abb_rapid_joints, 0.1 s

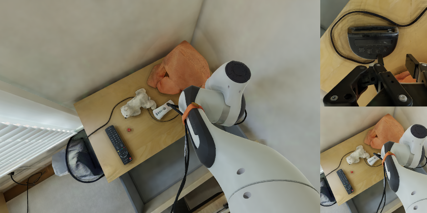R joints -19 32 -13 -102 13 139 5, 590 -346 92, 9 -3 -100, 69 72 4, 41. Camera 490 -70 750, 24 -13 -96, -47 -88 0
MoveAbsJ [-18.7,32.2,-13.2,-101.6,13.5,138.5,4.8], vmax, fine, tool0;
g_MoveTo 41.0;

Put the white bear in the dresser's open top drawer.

MoveAbsJ [-14.1,31.3,-14.8,-96.1,10.8,127.3,14.6], vmax, fine, tool0;
g_MoveTo 82.1;
